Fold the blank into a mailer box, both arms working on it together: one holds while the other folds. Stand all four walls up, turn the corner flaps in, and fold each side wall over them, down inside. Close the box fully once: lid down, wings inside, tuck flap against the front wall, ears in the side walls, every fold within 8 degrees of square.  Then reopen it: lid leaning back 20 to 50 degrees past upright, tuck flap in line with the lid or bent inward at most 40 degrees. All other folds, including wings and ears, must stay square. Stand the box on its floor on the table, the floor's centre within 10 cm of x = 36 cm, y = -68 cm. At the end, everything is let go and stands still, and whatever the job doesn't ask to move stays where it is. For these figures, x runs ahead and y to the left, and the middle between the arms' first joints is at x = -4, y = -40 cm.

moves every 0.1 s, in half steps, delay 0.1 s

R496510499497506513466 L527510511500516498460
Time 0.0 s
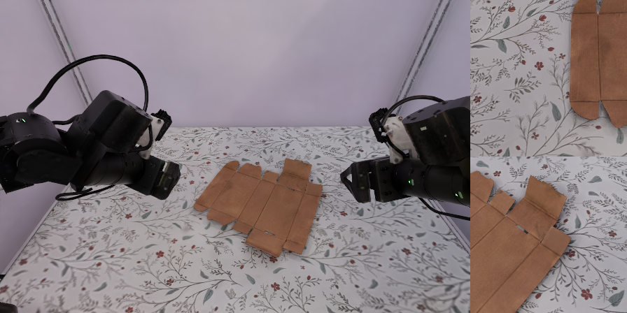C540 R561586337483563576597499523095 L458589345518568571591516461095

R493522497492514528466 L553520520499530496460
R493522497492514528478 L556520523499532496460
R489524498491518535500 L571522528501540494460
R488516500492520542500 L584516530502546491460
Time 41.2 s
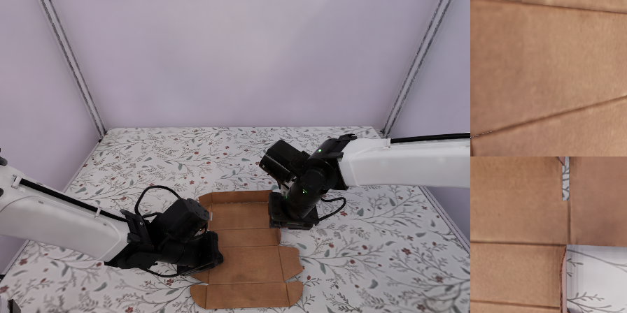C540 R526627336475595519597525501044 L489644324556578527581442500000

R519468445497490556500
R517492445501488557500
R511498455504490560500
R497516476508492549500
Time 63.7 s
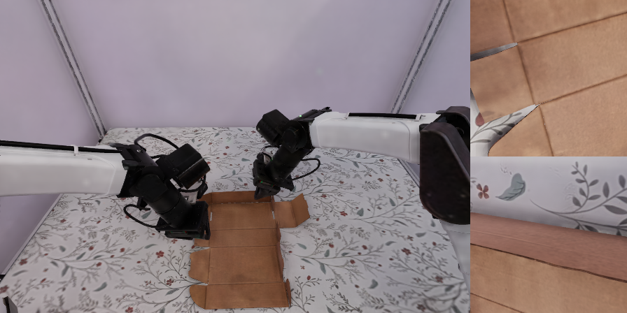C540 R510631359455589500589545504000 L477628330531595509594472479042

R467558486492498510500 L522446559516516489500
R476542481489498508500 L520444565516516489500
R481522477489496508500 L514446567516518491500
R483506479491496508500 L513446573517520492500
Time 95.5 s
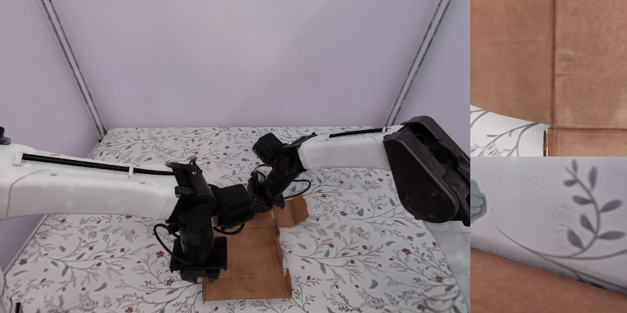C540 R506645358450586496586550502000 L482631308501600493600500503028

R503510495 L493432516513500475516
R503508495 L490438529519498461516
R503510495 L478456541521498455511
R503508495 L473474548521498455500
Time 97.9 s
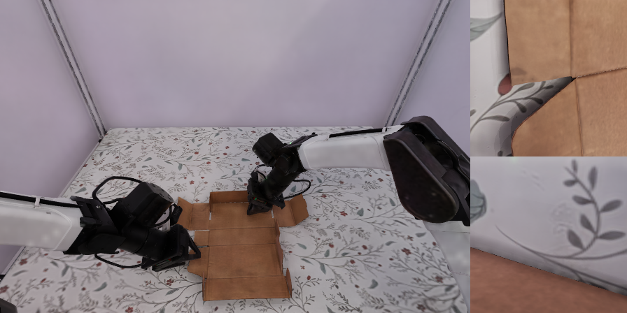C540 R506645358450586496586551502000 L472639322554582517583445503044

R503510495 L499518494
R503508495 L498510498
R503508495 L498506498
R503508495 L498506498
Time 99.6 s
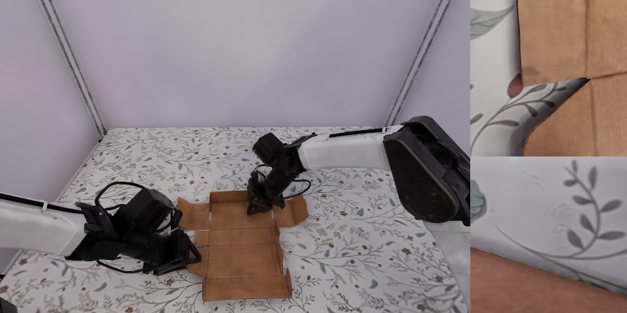C540 R506645358450586496586551502000 L472641321554582518583445503044

R503508495 L526490505
R503508495 L524486505498498502500
R503508495 L517476505497498507500
R503510495 L515470505498498509500
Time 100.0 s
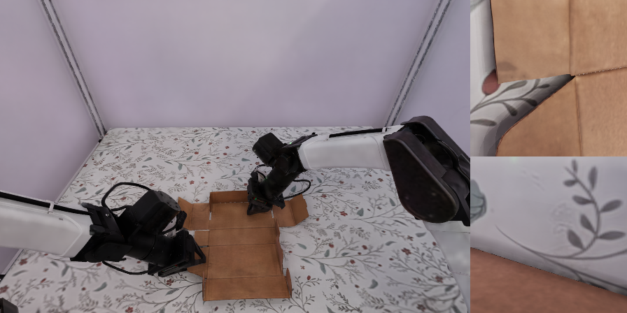C540 R506645358450586496586551502000 L476641321554583518583445504044

R503508495 L509478506497498525490
R503508495 L503490504496498540490
R503508495 L502498502496498550493
R503510495 L496508499495498556500
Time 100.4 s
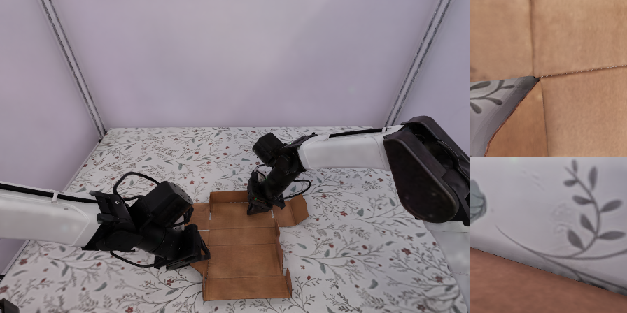C540 R506645358450586496586551502000 L479637322547586518588452503035

R503508495 L483512497494496558490
R503510495 L475510497494496560490
R503510495 L471506498496496560493
R503510495 L469504498496496560500
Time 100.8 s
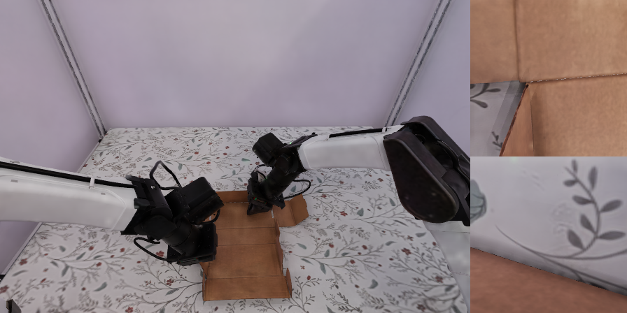C540 R506645358450586496586551502000 L482637322526595517596473503025

R503510495 L471504498497496554500
R503508495 L475502499497496547500
R503508495 L477500499499498543500
R503510495 L484496501498498529500
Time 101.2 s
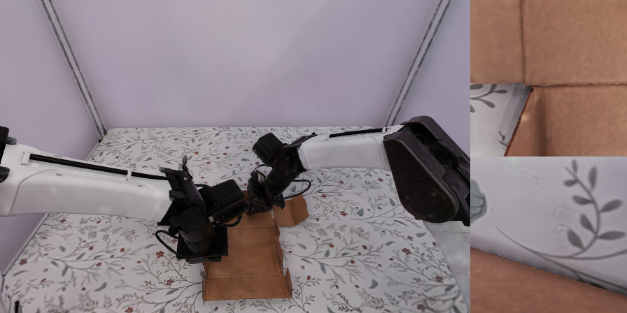C540 R506645358450586496586551502000 L483638322506598516600493503025

R503508495 L488496502500498518500
R503508495 L488494500498498511500
R503510495 L488494502500498508488
R503510495 L490494502500498508488
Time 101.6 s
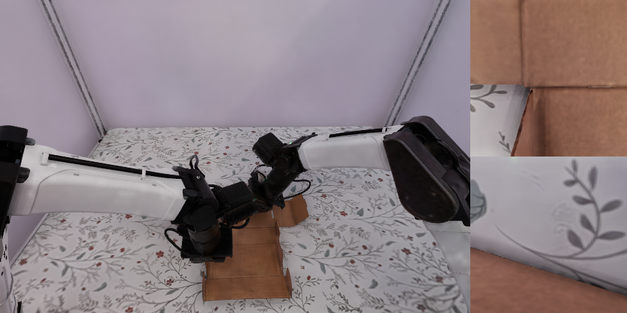C540 R506645358450586496586551502000 L483638323501599517600499503021

R503510495 L490494502499498506492
R503510495 L490494502499498506500
R503508495 L490494502499498506500
R503508495 L492494502499500506500
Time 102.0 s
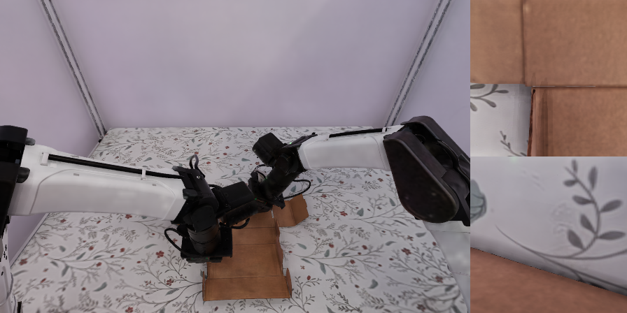C540 R506645358450586496586551502000 L483638323500599516600499503013

R503508495 L494496501499500506488
R503508495 L494500501499500504488
R503508495 L494504501
R503510495
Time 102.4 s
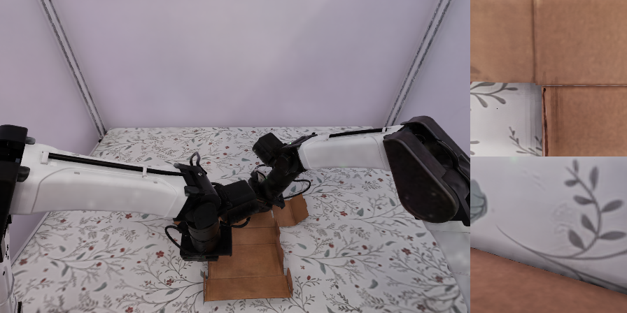C540 R506645358449586496586551502000 L482637323498599516600502504001

R503510495
R503510495
R503508495
R503508495
R503510495
R503510495
R503508495
R503508495
R503508495
R503510495
R503510495
R503508495
R503510495
R503508495 L496490499500500502500
R503508495 L494478499501500504500
R503510495 L495466503503500504500
R503510495 L496454509
R503508495 L495446517507500503500
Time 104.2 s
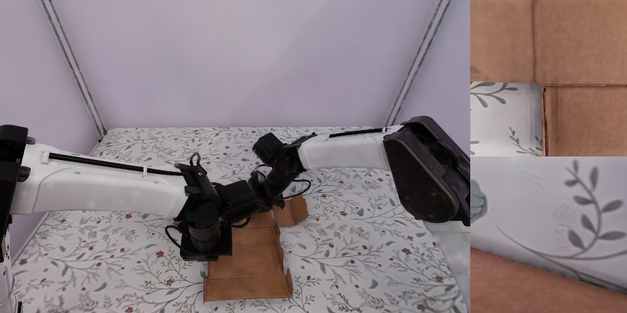C540 R506645358449586496586551502000 L482636323497599516600502504001

R503508495 L497442523509502502500
R503510495 L498442531508502500500
R503508495 L498442539510502498500
R503508495 L499446545510502498500
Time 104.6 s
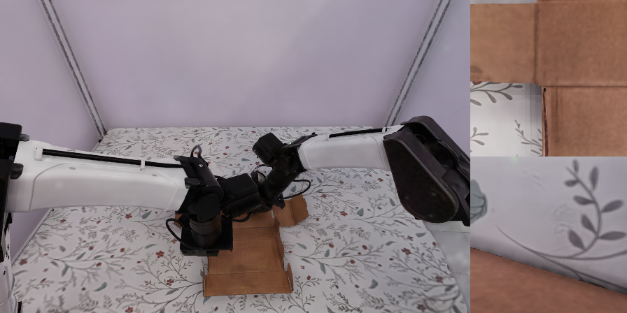C540 R506645358449586496586551502000 L482632324496599516600504503001

R505510495 L500452549512500498500
R505508493 L501458545511500496500
R505510493 L501466543512498498500
R505510493 L503472544514498497500
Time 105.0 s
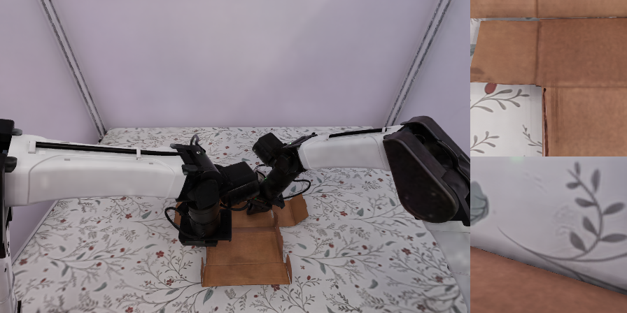C540 R506645358449586496586551502000 L482629327496599516600504502001

R505510493 L504472548513498495500
R505510493 L503474544513498495500
R505510493 L503476546514498497500
R505508493 L504478550514496497500
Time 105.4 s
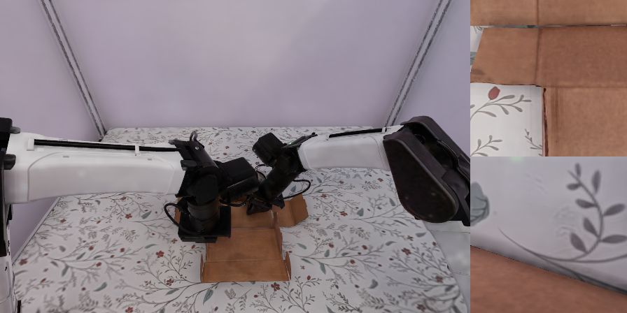C540 R506645358449586496586551502000 L482628328496599517600504502001

R505510493 L506480548513496495500
R505510493 L505482544513496495500
R505510493 L506486540513496495500
R505510493 L506486538514496497500
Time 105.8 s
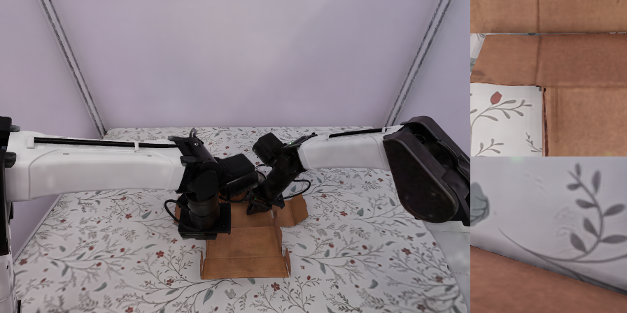C540 R506645358449586496586551502000 L482628329496599517600504502001

R505508493 L506486538514496497500
R505510493 L506486540514496497500
R505510493 L505488536511496496500
R505510493 L505492525509496496500
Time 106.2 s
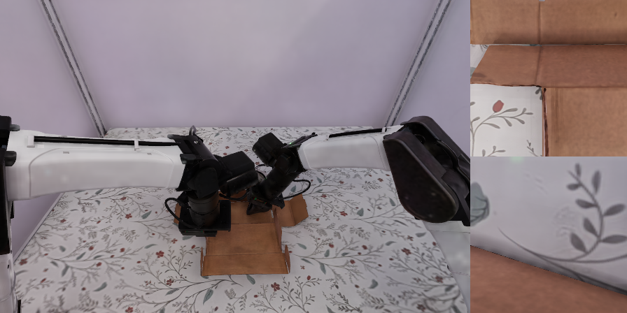C540 R506645358449586496586551502000 L482627332496598520600504502001

R505508493 L506496509503498495500
R505510493 L505496497
R505510493 L506494491
R505510493 L506496491
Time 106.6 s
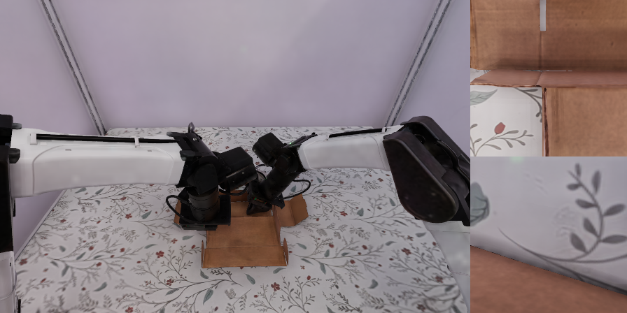C540 R506645358449586496586551502000 L481626335496597523600504503001

R505510493 L507496493
R505510493 L507496493
R505510493 L507496493
R505510493 L505496493
R505510493 L505496493
R505508493 L505496493
R505510493 L505496493
R505508493 L503496495
R505508493 L503496495
R505510493 L502496498
R505510493 L502496498
R505508493 L502496498
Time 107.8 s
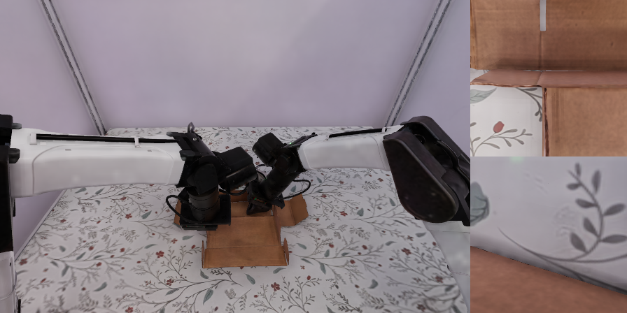C540 R506645358449586496586551502000 L482626335496597523600503504001

R505508493 L502496498
R505510493 L502496498
R505508495
R505510493
